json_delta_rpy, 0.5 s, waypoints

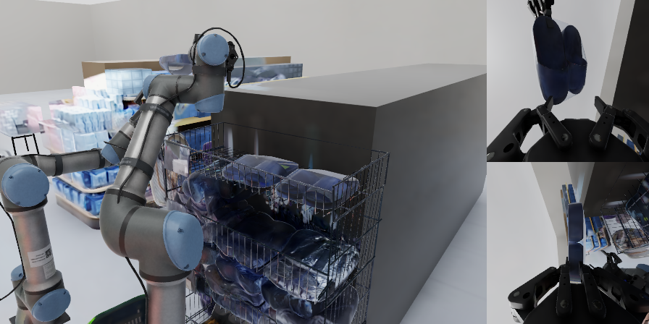R 496 -59 1607, 51 86 -11, -13 -5 -99, 19. L 513 133 1474, 72 -19 67, 64 -18 -74, 87. Camera -279 -1003 1648, 69 65 -31, 68 -73 0

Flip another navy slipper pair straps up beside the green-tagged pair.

{"right": {"position": {"x": -8.6, "y": 11.0, "z": 2.5}, "rotation": {"roll": 0.5, "pitch": 0.3, "yaw": 1.9}, "grip": 0.00}, "left": {"position": {"x": -20.3, "y": 17.5, "z": 6.0}, "rotation": {"roll": 8.8, "pitch": -6.9, "yaw": -0.6}, "grip": 1.00}}
